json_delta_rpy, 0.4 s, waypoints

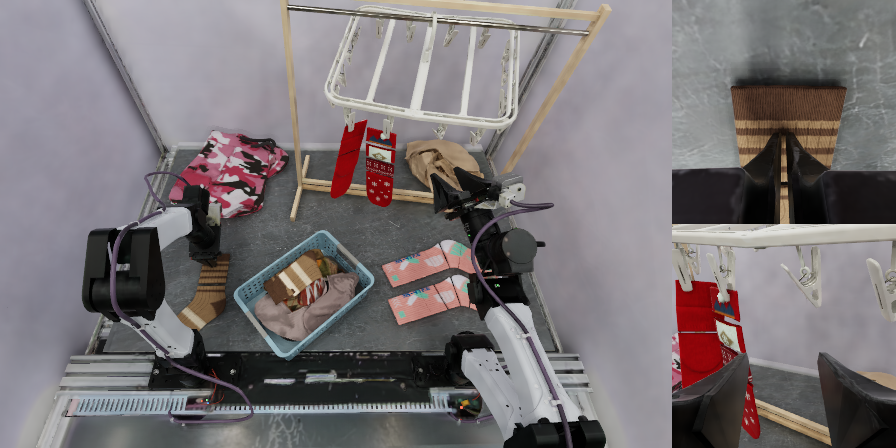R 292 -240 371, 86 32 39, 34 -94 0, 49. L 287 316 23, 24 2 -97, 5 -100 -1, 3. Camera -193 1 891, 57 -2 -82, -1 -100 2

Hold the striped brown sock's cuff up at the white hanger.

{"right": {"position": {"x": 0.1, "y": -0.2, "z": -0.2}, "grip": 0.58}, "left": {"position": {"x": -1.3, "y": -3.9, "z": 35.6}, "rotation": {"roll": -0.6, "pitch": -2.9, "yaw": -0.1}, "grip": 0.00}}
